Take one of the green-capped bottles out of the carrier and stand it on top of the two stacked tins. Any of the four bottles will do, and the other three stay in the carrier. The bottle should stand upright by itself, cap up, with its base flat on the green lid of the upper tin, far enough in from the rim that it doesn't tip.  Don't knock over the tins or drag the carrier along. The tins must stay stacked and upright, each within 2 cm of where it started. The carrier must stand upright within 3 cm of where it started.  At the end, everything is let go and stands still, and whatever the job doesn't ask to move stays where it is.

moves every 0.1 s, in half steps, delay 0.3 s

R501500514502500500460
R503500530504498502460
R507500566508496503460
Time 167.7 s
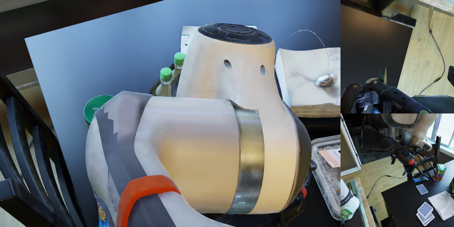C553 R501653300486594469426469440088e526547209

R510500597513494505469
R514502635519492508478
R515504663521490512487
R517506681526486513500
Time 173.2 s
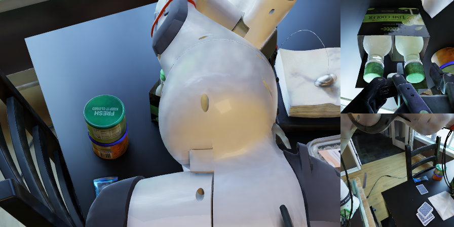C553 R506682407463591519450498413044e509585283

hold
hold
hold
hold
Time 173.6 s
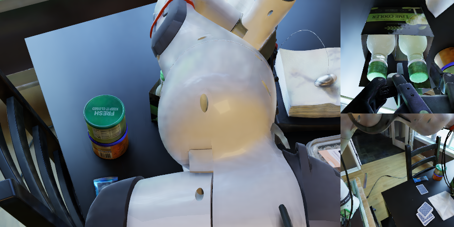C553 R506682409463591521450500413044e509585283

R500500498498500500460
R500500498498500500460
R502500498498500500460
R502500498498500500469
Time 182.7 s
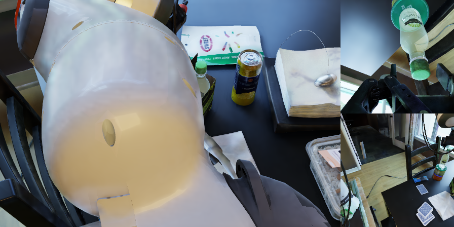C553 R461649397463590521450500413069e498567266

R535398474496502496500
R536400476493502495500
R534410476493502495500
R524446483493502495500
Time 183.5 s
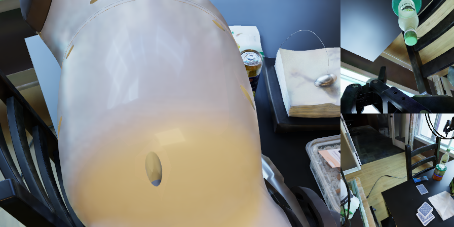C553 R465625394460589523451501413088e502561259

R510510497493504493500
R508506501495502494500
R504504504
R503502506
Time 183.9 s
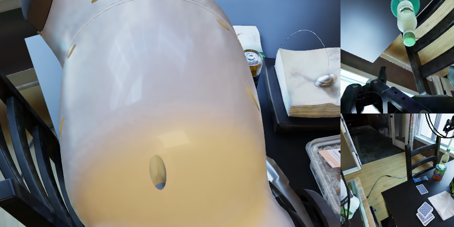C553 R466626393461590522450500413088e502561259

R499502506
R498502504
hold
hold
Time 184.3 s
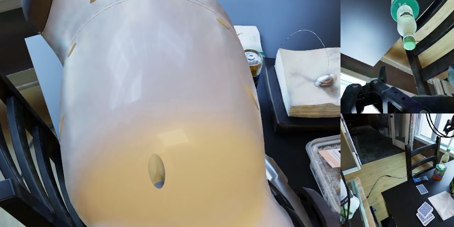C553 R467626393463591521450499413088e502561259

hold
hold
hold
hold
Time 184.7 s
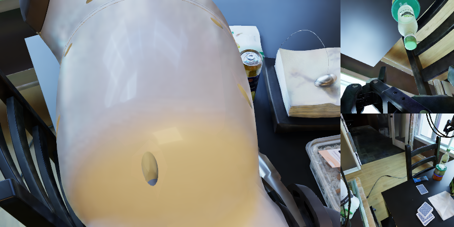C553 R467627394463591521450500413088e501562260

hold
hold
hold
hold
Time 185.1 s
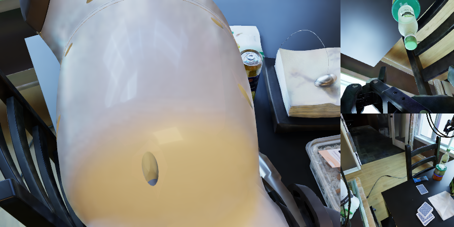C553 R467627394463591521450500413088e501562260

hold
hold
hold
hold
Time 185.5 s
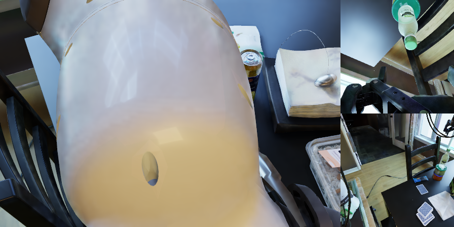C553 R467627394463591521450500413088e501562260

hold
hold
hold
hold
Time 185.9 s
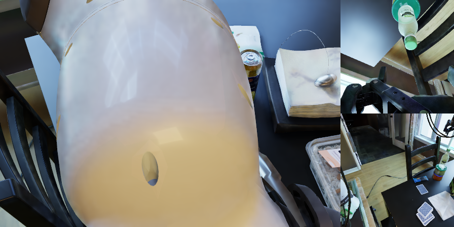C553 R467627394463591521450500413088e501562260

done
